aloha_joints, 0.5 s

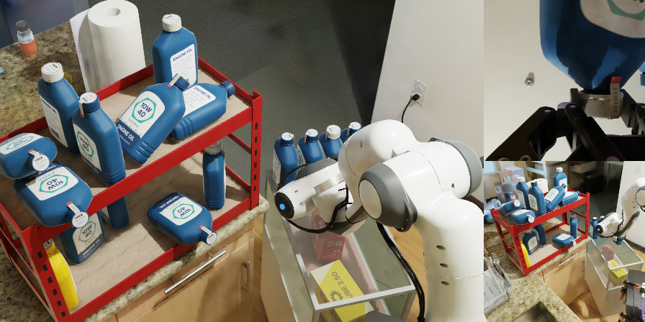R joints -47 30 1 -118 -99 116 147, 294 -596 89, -40 -87 -30, 91 -42 3, 42. Camera 198 617 1315, 24 -65 -72, -94 -35 0
[-0.827, 0.517, 0.023, -2.062, -1.724, 2.027, 2.565, 0.47]

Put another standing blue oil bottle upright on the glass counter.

[-0.864, 0.644, 0.005, -1.854, -1.624, 1.975, 2.439, 0.02]
